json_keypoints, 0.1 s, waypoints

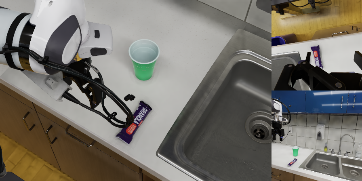R 379 126 273, -5 -7 -100, 16 98 -8, 87. Camera 18 -259 1127, 44 28 -85, 54 -84 0
{"arm": {"points": [385.7, 133.9, 392.2, 370.7, 72.9, 276.8, 388.1, 178.2, 268.6]}}

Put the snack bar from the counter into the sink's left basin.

{"arm": {"points": [470.1, 91.5, 302.4, 460.2, 31.7, 185.8, 469.0, 138.2, 179.6]}}
